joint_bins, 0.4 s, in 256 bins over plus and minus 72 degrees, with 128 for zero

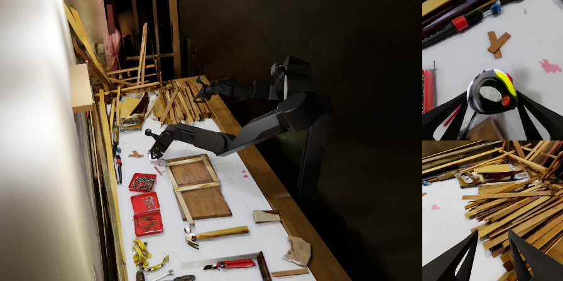R joints -17 41 10 -90 -41 -12 45, 528 -419 146, 81 -7 -58, -8 -100 0, 53. L joints 55 7 -45 33 37 20 -50, 661 11 51, 51 -9 -86, -15 -99 2, 78. Camera 153 1562 1228, 12 -82 -56, -99 -14 0

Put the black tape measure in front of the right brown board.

128 128 128 128 128 128 128 135 126 123 124 149 127 138 114 127
